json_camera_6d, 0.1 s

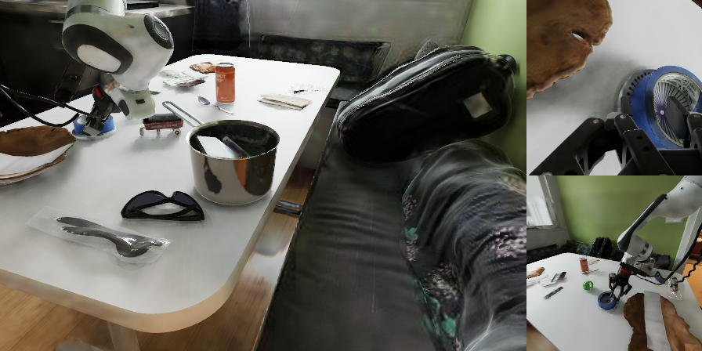R -426 -123 814, -69 42 59, -1 -82 57, 39. Camera 356, 4 -86 -50
{"arm": {"position": [-0.426, -0.123, 0.814], "rotation": [-0.722, -0.391, -0.571, -0.010, -0.819, 0.573], "gripper": 0.039}}

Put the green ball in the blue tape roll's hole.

{"arm": {"position": [-0.427, -0.122, 0.812], "rotation": [-0.722, -0.393, -0.569, -0.009, -0.818, 0.575], "gripper": 0.038}}
